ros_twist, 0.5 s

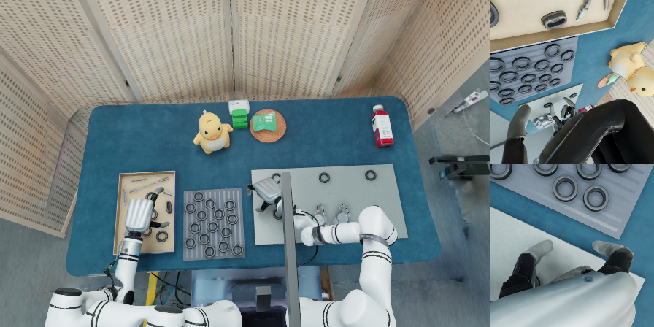R 397 -3 55, -16 36 -92, 90 43 1, 54, tips 24 92 124, 19 136 143, -2 80 88, -16 86 79, -35 85 78. L 360 317 178, 40 -61 -68, 90 12 42, 102, tips -9 63 143, -4 154 153, 10 74 84, 22 85 73, 39 88 65. Camera 58 49 1342, 36 -2 -93, -4 -100 0

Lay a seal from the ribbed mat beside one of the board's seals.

right_twist: {linear: {x: 0.009, y: 0.157, z: -0.046}, angular: {x: -0.23, y: -0.14, z: 0.70}}
right_gripper: {position: 0.052}
right_thumb: {thumb_x: 0.000, thumb_y: 0.000, thumb_z: 0.000}
right_index: {index_x: 0.000, index_y: 0.000, index_z: 0.000}
right_middle: {middle_x: 0.000, middle_y: 0.000, middle_z: 0.000}
right_ring: {ring_x: 0.000, ring_y: 0.000, ring_z: 0.000}
right_little: {little_x: 0.000, little_y: 0.000, little_z: 0.000}
left_twist: {linear: {x: 0.000, y: 0.000, z: 0.000}, angular: {x: 0.00, y: 0.00, z: 0.00}}
left_gripper: {position: 0.102}
left_thumb: {thumb_x: 0.000, thumb_y: 0.000, thumb_z: 0.000}
left_index: {index_x: 0.000, index_y: 0.000, index_z: 0.000}
left_middle: {middle_x: 0.000, middle_y: 0.000, middle_z: 0.000}
left_ring: {ring_x: 0.000, ring_y: 0.000, ring_z: 0.000}
left_little: {little_x: 0.000, little_y: 0.000, little_z: 0.000}
